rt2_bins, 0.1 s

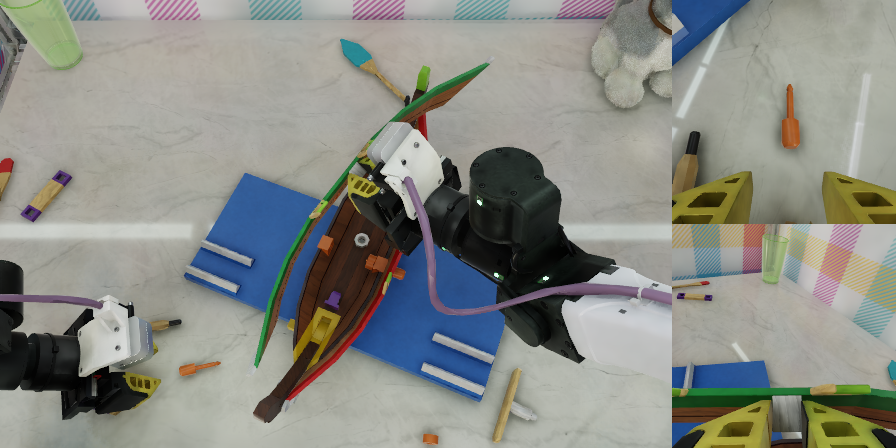R 344 -10 188, 62 74 -26, 78 -60 18, 14. L 173 240 42, 14 -67 -73, -96 -27 6, 35. Camera 12 2 714, 46 3 -89, 1 -100 -2

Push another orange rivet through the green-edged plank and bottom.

0 128 128 128 128 128 128 255 127 128 127 128 129 128 159
